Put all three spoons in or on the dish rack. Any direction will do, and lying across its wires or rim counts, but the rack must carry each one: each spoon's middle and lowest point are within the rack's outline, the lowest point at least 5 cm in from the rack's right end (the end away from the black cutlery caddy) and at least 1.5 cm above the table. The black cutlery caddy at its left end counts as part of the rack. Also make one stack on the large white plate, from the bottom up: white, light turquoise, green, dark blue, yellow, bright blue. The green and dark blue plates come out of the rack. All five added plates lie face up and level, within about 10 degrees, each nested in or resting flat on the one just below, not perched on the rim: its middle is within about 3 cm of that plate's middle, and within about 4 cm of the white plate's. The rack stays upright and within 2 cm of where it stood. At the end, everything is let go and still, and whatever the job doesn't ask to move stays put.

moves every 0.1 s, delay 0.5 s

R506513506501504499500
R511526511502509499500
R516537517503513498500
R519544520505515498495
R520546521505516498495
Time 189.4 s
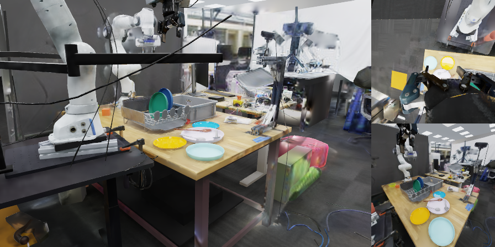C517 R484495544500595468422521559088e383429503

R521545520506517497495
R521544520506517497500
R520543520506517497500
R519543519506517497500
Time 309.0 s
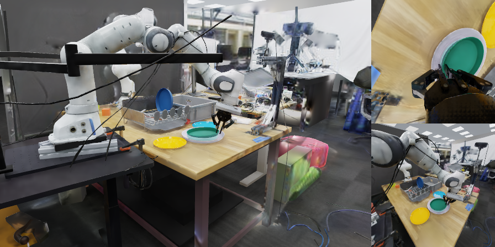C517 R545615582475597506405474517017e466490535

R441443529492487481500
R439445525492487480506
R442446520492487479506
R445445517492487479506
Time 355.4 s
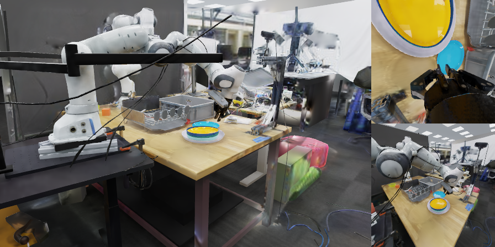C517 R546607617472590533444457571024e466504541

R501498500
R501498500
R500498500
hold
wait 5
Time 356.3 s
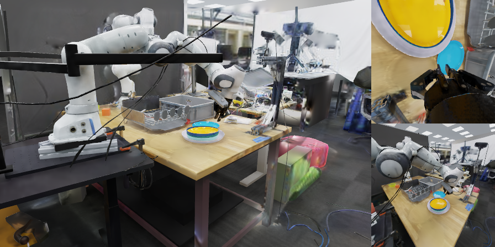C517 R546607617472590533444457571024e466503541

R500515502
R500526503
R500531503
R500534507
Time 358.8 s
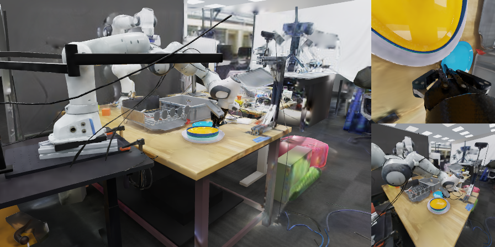C517 R542622620471590533444456570012e465514544

R504503504
R504503503
R504503503
R503503502
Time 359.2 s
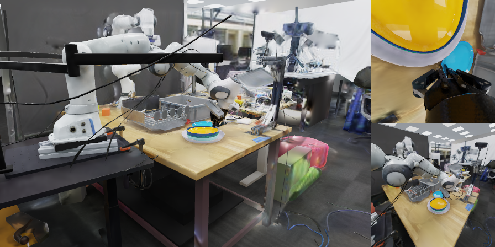C517 R542623621471590534444456570012e465515544

R503503502
R503503502
R503503502
R503503502500501499488
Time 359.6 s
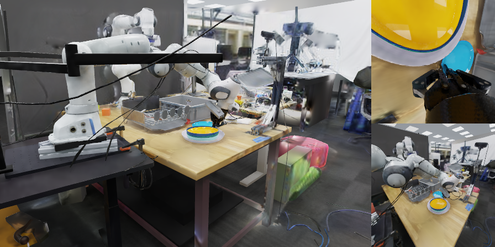C517 R542623621471590534444456570012e465516544

R503503502500501499488
R504503502500501499491
R504503501500501499493
R503503501500501499493
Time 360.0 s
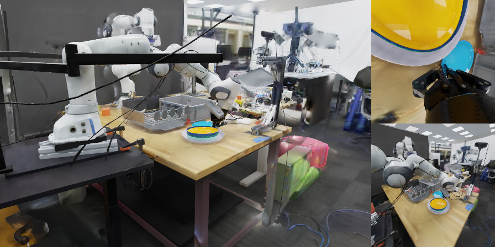C517 R542623621471590534444456570012e465516544

R503503501500501499493
R504503501
R503503501
R503503501
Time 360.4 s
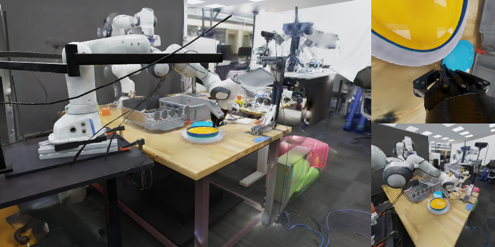C517 R542623621471589534444455570007e465517544

R503503501
R503503501
R503503501
R503503501
R503503501
R504499503
R505496505
R506491506
R506486506501501500493
R505471503507501504493
R505457500512501508493
R505444493517501512493
R506436485520500514494
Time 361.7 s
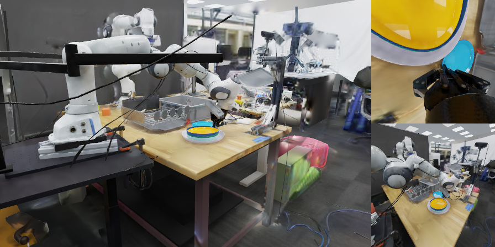C517 R542623622471589534444455570007e465517544

R506447485516499510495
R505460490511499506500
R502473498506498502500
R499479504504498501500
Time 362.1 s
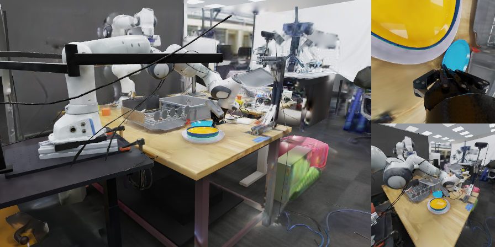C517 R541617624466585541448447567005e465517542

R499480505503498500500
R501481503503498500497
R502483500
R502487498
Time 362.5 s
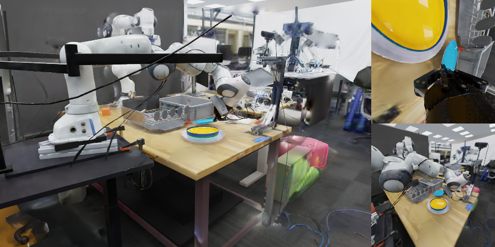C517 R543609619460577550454436562002e468516537

R502493496
R501498496
R500502496
R499504497
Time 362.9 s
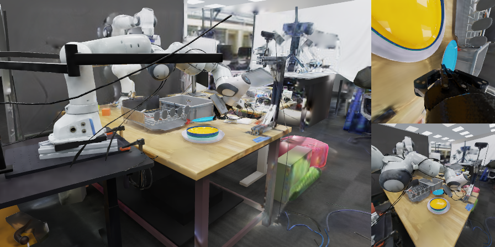C517 R542606621459575551454434559002e468516537

R499503498
R498503500
R499502500
hold
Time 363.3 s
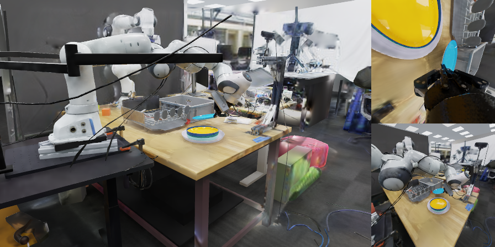C517 R543603621459575552453434559002e468514537

hold
hold
hold
R500495486501502500498
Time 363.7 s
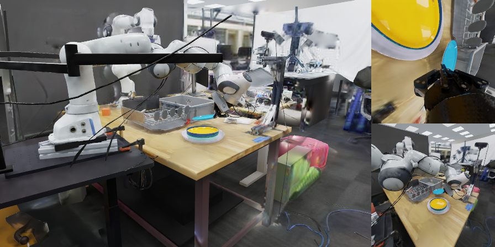C517 R543604620458575551453434559002e468514537

R499490472502504501498
R498486461503505502498
R495483453504506504498
R491482451504506504498
R488484456504506504498
R484486459504505503498
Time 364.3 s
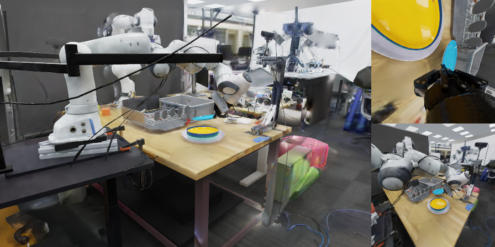C517 R543604618459574553454433559002e469511534

R482487462504505503498
R482488465504505502498
R481490465504505502498
R481492465504505502498
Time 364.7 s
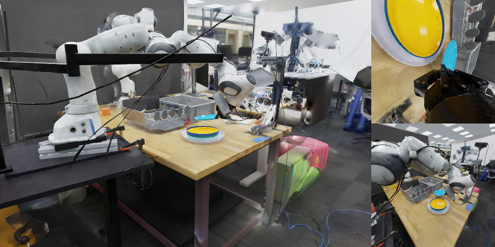C517 R544600602460571558461429559002e471500524

R481493467504504502498
R482495467504504501498
R482497467504504501498
R483498469504504500498
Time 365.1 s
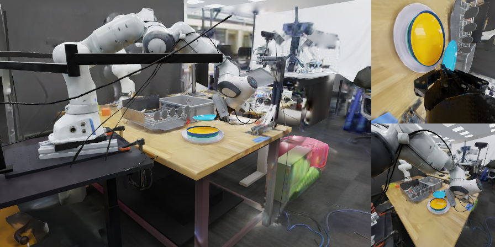C517 R541599589460567562467426558002e471492514

R487504477503503500498
R491509485503503499498
R496507496
R500510504
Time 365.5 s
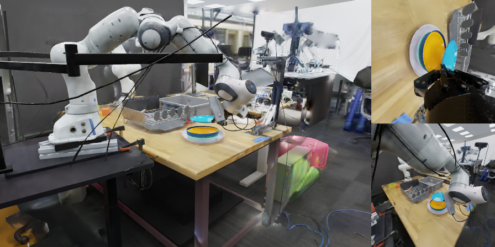C517 R535599574461563567473422557002e469485504

R503512509
R505512511
R507514511
R508514511
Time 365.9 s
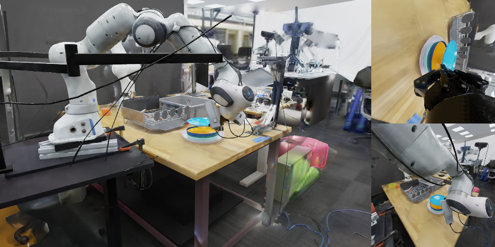C517 R531602564462560571477420555002e468483498

R509514511
R510513511
R511511510
R512510510
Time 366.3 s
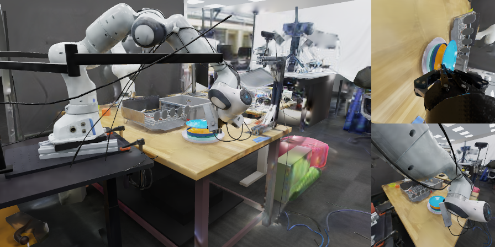C517 R530604564462560571477420555002e468483497

R512509510
R513507510
R513506510
R513505510
